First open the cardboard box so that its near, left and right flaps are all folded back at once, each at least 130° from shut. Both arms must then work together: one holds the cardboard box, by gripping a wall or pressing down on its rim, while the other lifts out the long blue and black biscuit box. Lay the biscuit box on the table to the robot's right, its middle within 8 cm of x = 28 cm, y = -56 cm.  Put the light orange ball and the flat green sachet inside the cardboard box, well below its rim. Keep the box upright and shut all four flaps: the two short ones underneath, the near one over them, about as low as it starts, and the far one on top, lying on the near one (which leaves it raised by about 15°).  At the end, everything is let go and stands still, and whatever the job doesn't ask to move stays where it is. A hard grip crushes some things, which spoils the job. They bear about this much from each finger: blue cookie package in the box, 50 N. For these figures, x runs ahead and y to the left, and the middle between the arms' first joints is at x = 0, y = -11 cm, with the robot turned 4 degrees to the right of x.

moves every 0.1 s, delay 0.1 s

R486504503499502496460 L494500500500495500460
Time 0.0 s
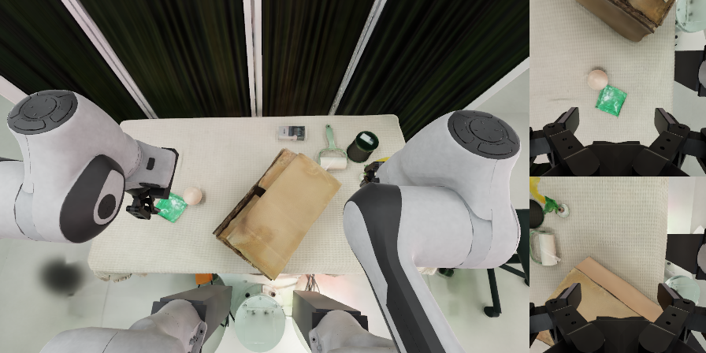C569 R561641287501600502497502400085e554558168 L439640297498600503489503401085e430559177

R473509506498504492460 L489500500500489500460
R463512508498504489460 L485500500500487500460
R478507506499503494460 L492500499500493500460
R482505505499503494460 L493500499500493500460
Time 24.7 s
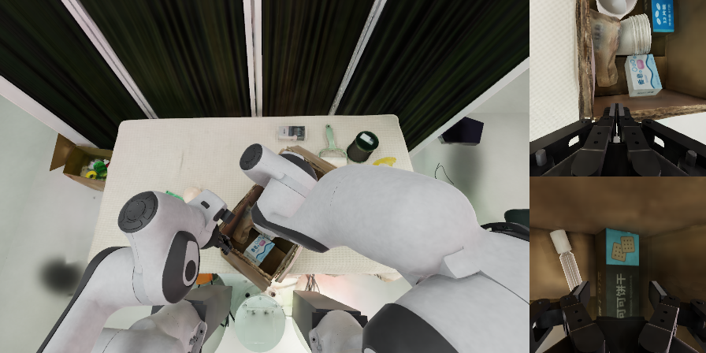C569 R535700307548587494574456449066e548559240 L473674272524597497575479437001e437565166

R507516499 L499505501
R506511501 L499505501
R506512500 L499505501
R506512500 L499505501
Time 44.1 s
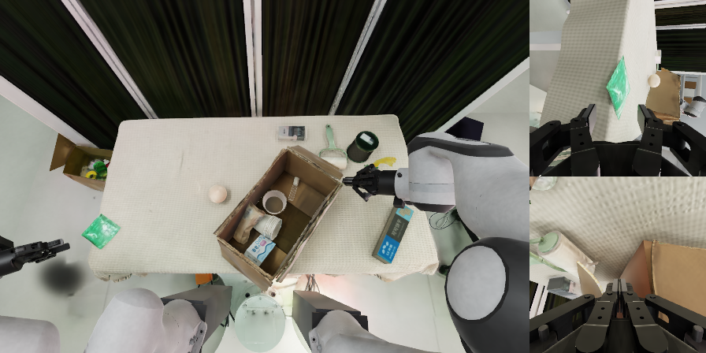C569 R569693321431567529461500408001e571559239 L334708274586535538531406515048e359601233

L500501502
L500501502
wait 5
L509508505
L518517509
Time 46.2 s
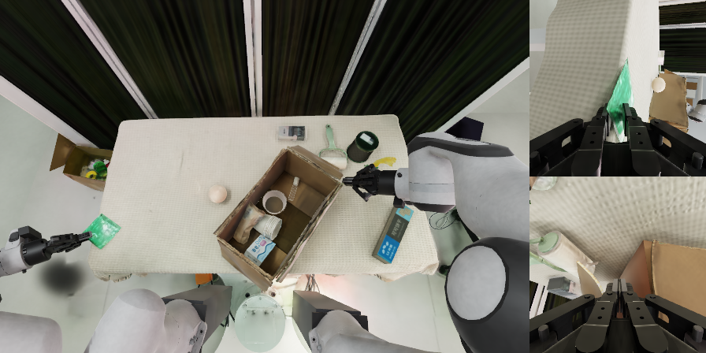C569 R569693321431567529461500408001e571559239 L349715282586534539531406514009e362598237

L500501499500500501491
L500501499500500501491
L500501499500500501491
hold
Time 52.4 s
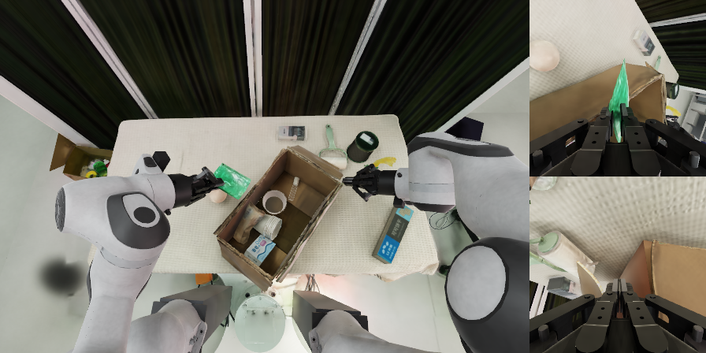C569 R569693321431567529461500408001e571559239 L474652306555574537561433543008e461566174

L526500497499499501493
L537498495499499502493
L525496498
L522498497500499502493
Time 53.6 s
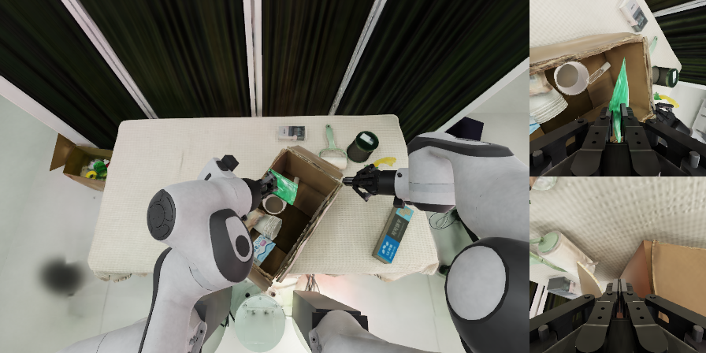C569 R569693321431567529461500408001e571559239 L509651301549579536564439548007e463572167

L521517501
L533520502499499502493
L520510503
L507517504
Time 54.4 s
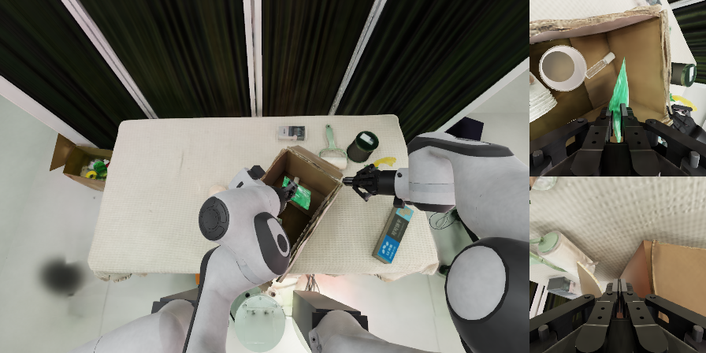C569 R569693321431567529461500408001e571559239 L520669303547581535564442550007e470568181

L503528506
L505538506
L503523507
L505517507
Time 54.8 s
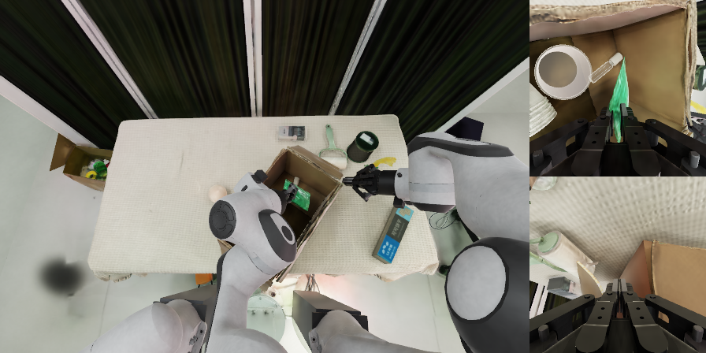C569 R569693321431567529461500408001e571559239 L522680305547581535564442550007e477568189

L506520505
L507526506
L507523509
L509520508
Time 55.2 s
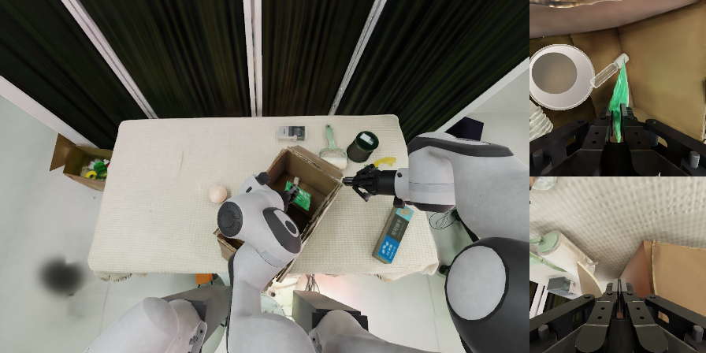C569 R569693321431567529461500408001e571559239 L524689306547581535564442550007e485573192

L508521507
L504513505501500501520
L501503503501500500520
L501497500501500500520
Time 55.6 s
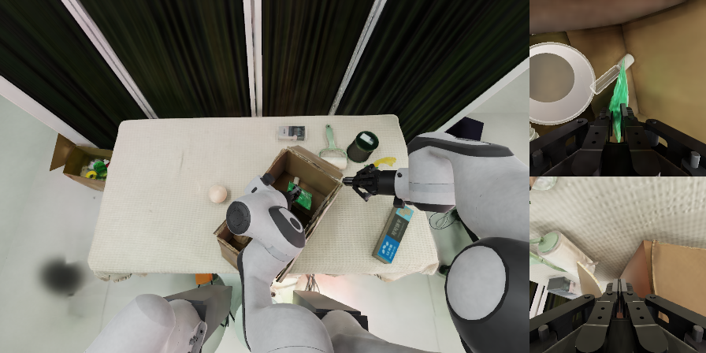C569 R569693321431567529461500408001e571559239 L526695308547581535564442550017e491579194

L499498500501500500511
hold
hold
hold
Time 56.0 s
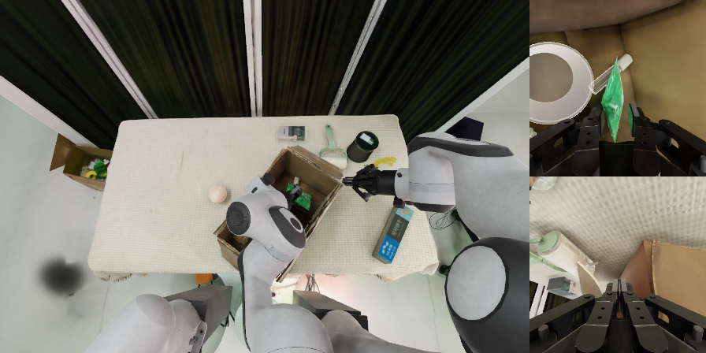C569 R569693321431567529461500408001e571559239 L526695308547581535564442549028e491578194

hold
hold
hold
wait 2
L493487494
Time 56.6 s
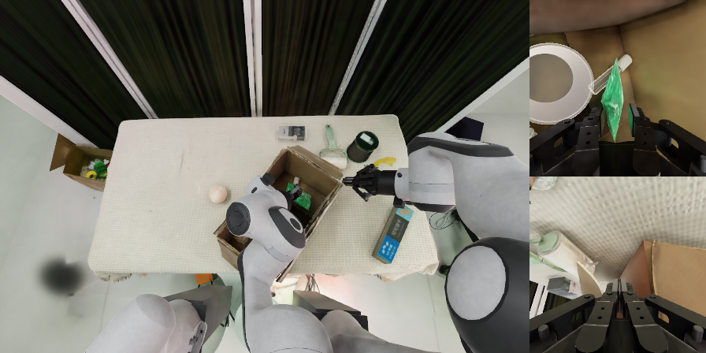C569 R569693321431567529461500408001e571559239 L526694308547581536564441549028e488576193

L486474488
L482460483498504503500
L484456484498507507500
L485451490498509510500
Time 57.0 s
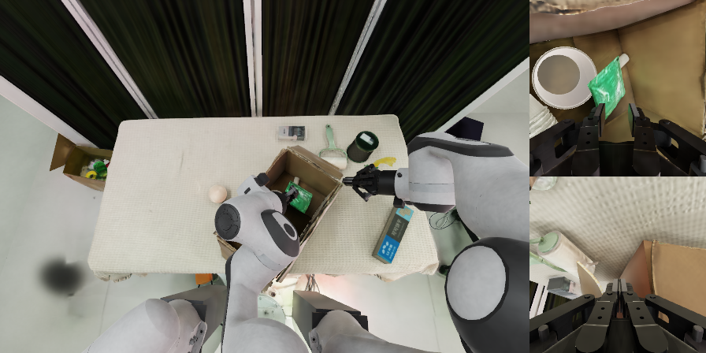C569 R569693321431567529461500408001e571559239 L520681304545583533570444546028e477569188

L485451489498510513500
L479463492497512513540
L473473498498514512540
L466489505498516508540
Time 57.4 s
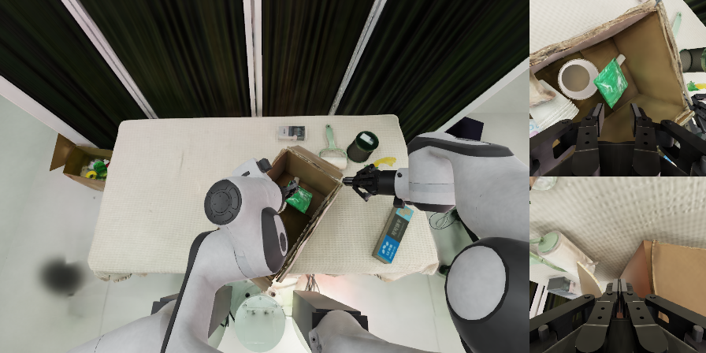C569 R569693321431567529461500408001e571559239 L513665301535590525585459532040e466565181

L465494508499517507540
L465500509499516506536
L465502509499516507526
L477502506499510504516
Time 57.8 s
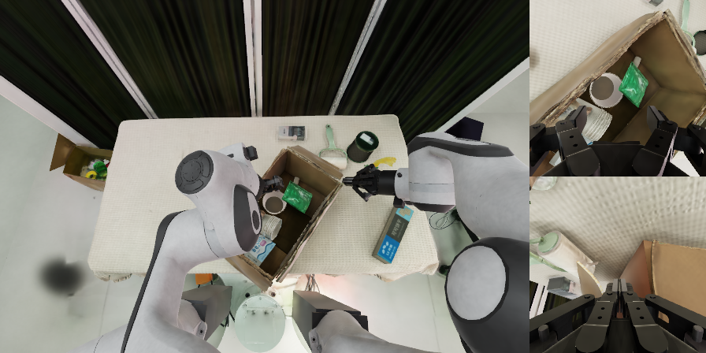C569 R569693321431567529461500408001e571559239 L498663304531594517594468509078e465563184

L477502506499510504507
L473502507500514506500
L475501507499510504500
L474501509499510504500e492490519
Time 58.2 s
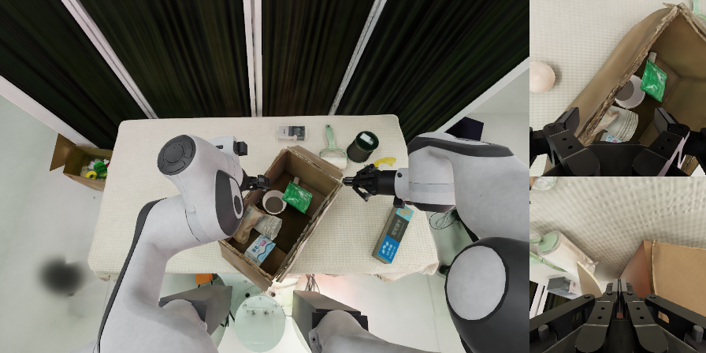C569 R569693321431567529461500408001e571559239 L488664307527595512596473496085e463561189

L473502507500515506500
L477502506499510504500
L477505507499510504500
L474507508500515506500
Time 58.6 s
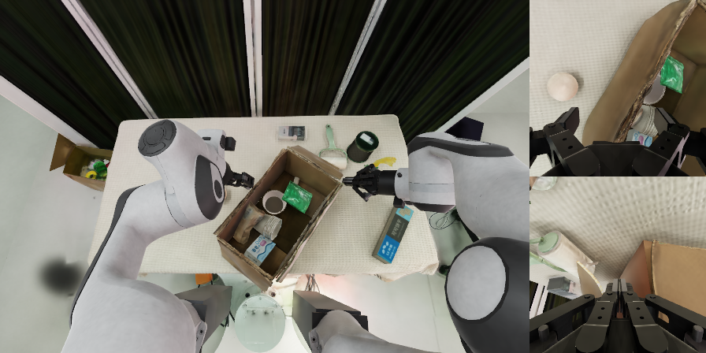C569 R569693321431567529461500408001e571559239 L479665309523597507595479478085e461557196

L469512509500517507500
L471516510499517506500
L477522508499517507500
L481526507500517508500
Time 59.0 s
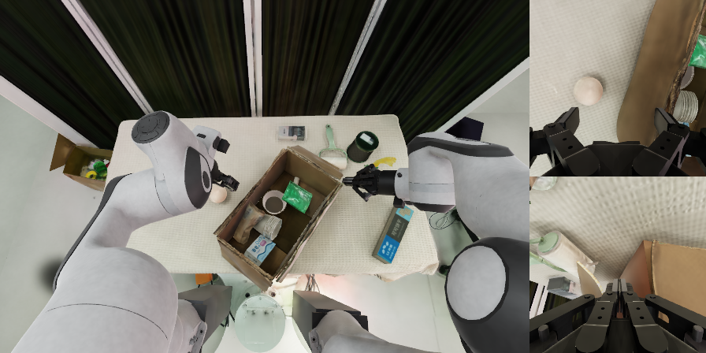C569 R569693321431567529461500408001e571559239 L467671312514599502588488454085e457555205

L485530505500517507500
L486532505500517507500
L488533505500516506500
L489530505500514506500
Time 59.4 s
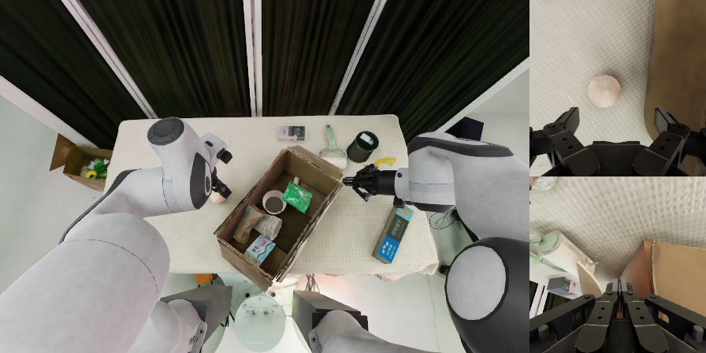C569 R569693321431567529461500408001e571559239 L461684313505600500575497434085e451553217

L493520504500508504500
L495516503500503502500
L497515503500503501500
L498517502
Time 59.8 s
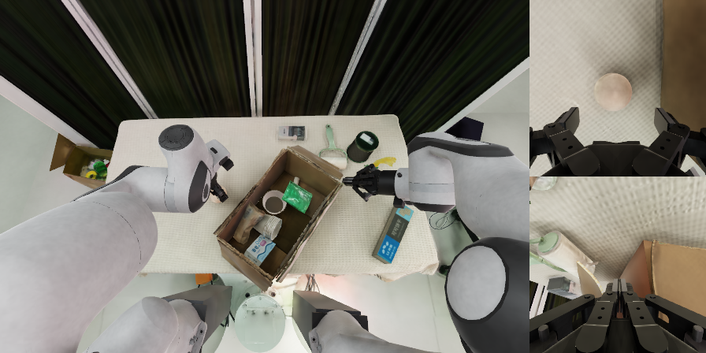C569 R569693321431567529461500408001e571559239 L459692314501600499569499427085e444552227

L497514503501501500500
L497510502501502501500
L499509501
L500508502
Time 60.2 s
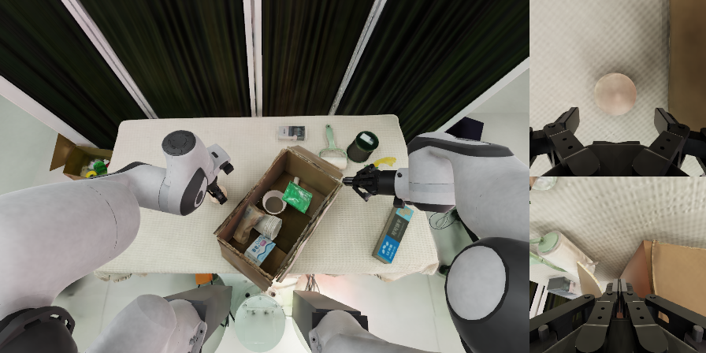C569 R569693321431567529461500408001e571559239 L458696314500600500567500426085e435553234

L498507503
L498507503500501500500
L499506502
L501504502
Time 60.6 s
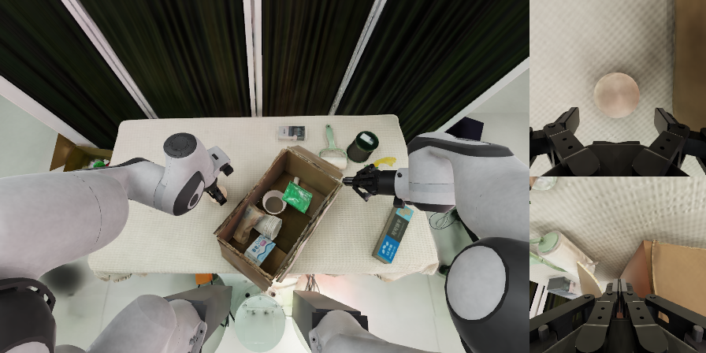C569 R569693321431567529461500408001e571559239 L457700314500600499566499425085e430554238

L500501502
L501500502
L501500502
L500499502
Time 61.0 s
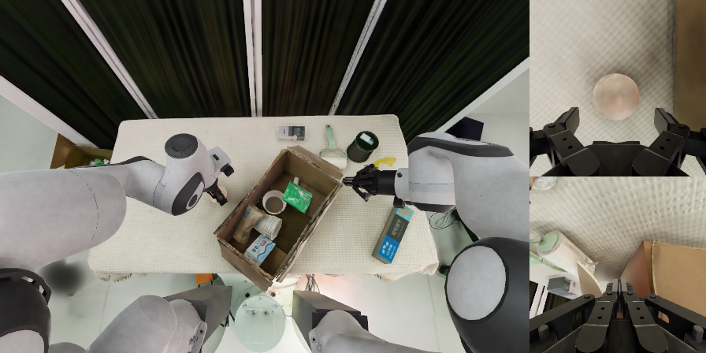C569 R569693321431567529461500408001e571559239 L457700315500600500566500425085e429555240

hold
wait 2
L502513502
L504527505
L504535504
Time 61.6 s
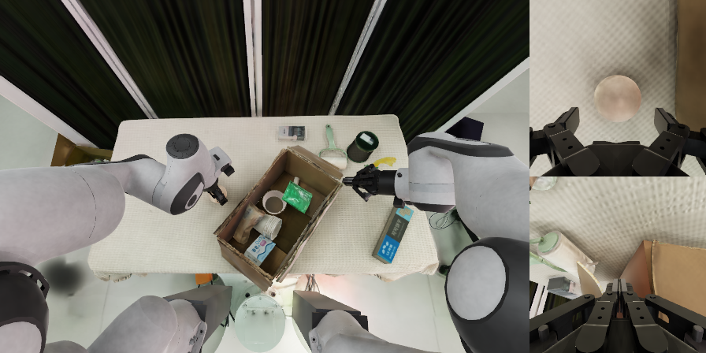C569 R569693321431567529461500408001e571559239 L458704315500600500566500425085e426557244

L500530504
L497512503502500502460
L501502501501501502460
L500498501500500501460
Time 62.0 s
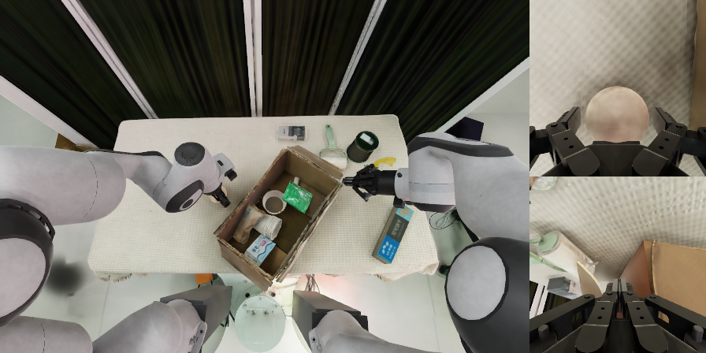C569 R569693321431567529461500408001e571559239 L459712316500600500566500425071e420562254

L498499501500500501469
L499499500500500500478
L499500500500500500485
L499500500500500500485
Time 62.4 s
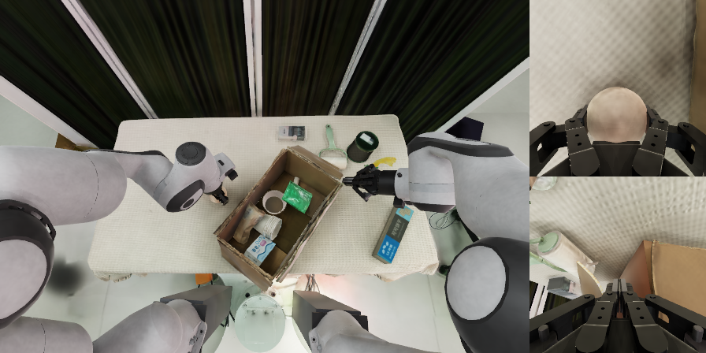C569 R569693321431567529461500408001e571559239 L458712316500600500566500425055e422560251

L499500500500500500485
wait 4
L500482500
L500465500
L499453499
L501457497
L503475497
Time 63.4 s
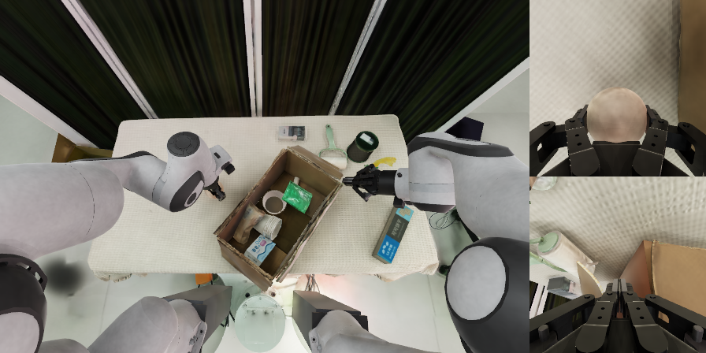C569 R569693321431567529461500408001e571559239 L458697316500600500566500425055e429555240

L501491499
L502501500
L501502501
L500499502
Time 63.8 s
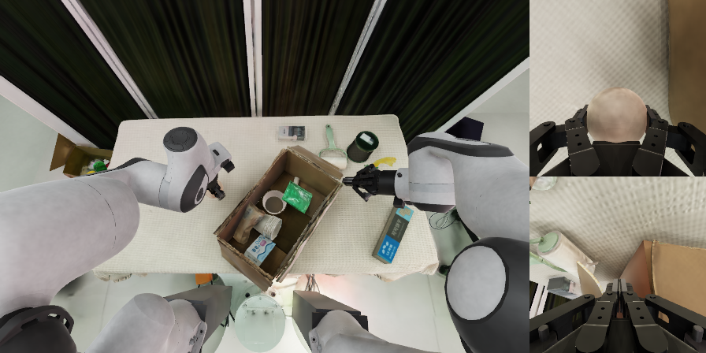C569 R569693321431567529461500408001e571559239 L458695316500600499566499425055e437553233

L502499501
L502499501
hold
hold
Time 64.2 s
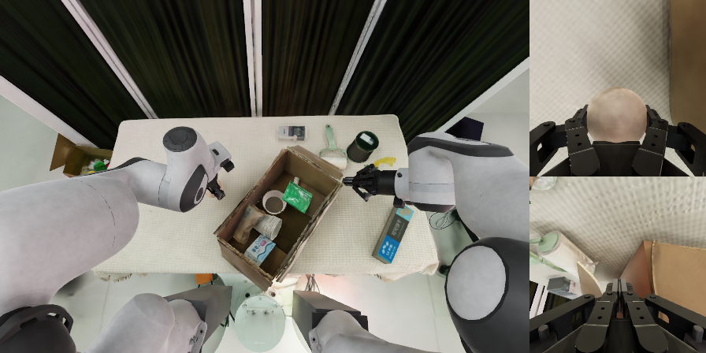C569 R569693321431567529461500408001e571559239 L458694316500600500566500425055e440553231

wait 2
L505489498500505499490
L509483497500508498490
L515469494501512497490
L519463491500516496490
L518457492500518493490
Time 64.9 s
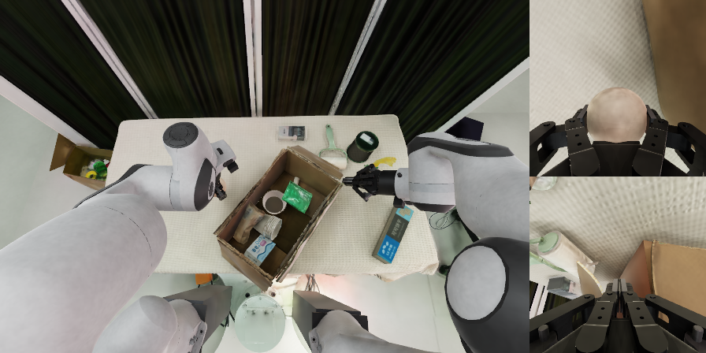C569 R569693321431567529461500408001e571559239 L464684314504600500551498414055e451553220

L516458492500518494490
L518460491500517493490
L521465489500517494490
L523469489500518494490
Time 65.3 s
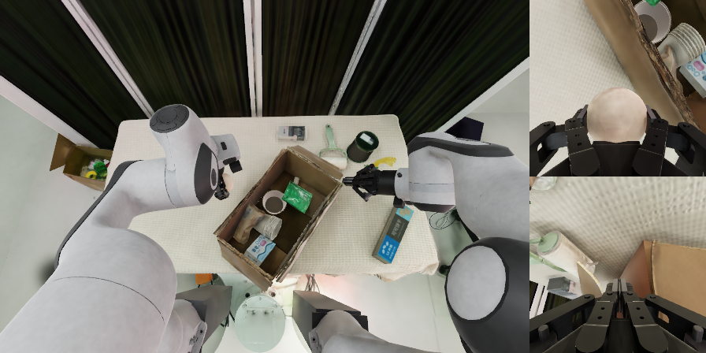C569 R569693321431567529461500408001e571559239 L472667310512599497527494404055e456554205

L524481488500518494490
L524487489500517494490
L525494489501517494490
L529496488501518494490
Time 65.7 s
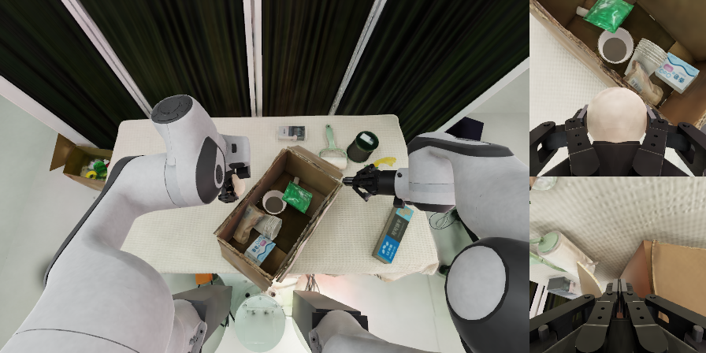C569 R569693321431567529461500408001e571559239 L483661305518598493500493400055e454554200

L530499487500518493490e489496503
L529500488500517493490e488496506
L529500489500517494490
L529499488501517494490
